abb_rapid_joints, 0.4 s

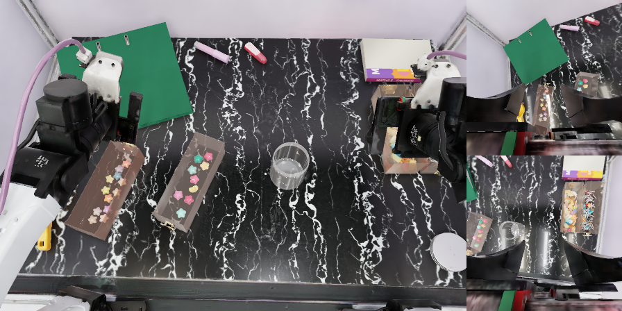R joints 3 72 71 -44 -3 2, 333 -276 245, 71 9 -70, 6 -100 -7, 87. L joints -12 71 62 -22 -10 10, 374 267 253, 87 0 -50, -14 -96 -24, 85. Camera 7 1 850, 41 3 -91, 3 -100 -2
T_ROB_R: MoveAbsJ [2.7,72.4,71.3,-43.7,-3.2,2.5], vmax, fine, tool0;
T_ROB_R: g_MoveTo 86.8;
T_ROB_L: MoveAbsJ [-12.2,70.8,62.0,-21.6,-9.9,10.0], vmax, fine, tool0;
T_ROB_L: g_MoveTo 85.4;

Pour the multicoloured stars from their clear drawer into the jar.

T_ROB_R: MoveAbsJ [-8.4,73.2,72.2,-45.0,-12.5,-6.8], vmax, fine, tool0;
T_ROB_L: MoveAbsJ [-26.9,68.8,55.1,-19.3,-19.4,-1.1], vmax, fine, tool0;
T_ROB_L: g_MoveTo 64.8;
